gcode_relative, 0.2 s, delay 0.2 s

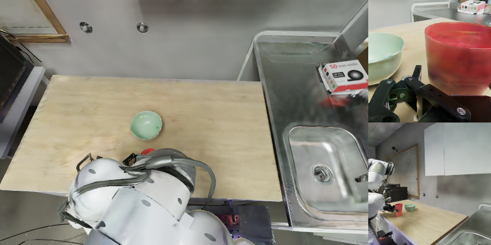R 359 222 72, 67 -71 -20, -73 -69 0, 88. Camera 143 86 855, 45 0 -89, 1 -100 0

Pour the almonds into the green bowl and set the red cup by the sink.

G91 G1 X-0.2 Y0.3 Z-0.3 A-0.2 B0.0 C0.0 S34.8
